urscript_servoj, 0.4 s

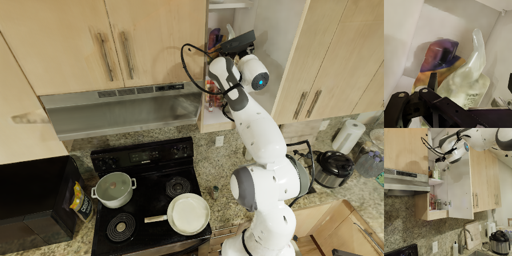R joints -10 -2 7 -88 52 180 109, 716 -108 1129, 100 -6 5, -7 -93 35, 88. Camera -218 289 1463, 74 -16 -65, -21 -98 0
servoj([-0.1793, -0.0315, 0.1184, -1.5351, 0.9157, 3.1394, 1.8982])
rq_move(0)

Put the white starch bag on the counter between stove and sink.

servoj([-0.2011, 0.2872, 0.2733, -1.1335, 1.2266, 3.3372, 1.4860])
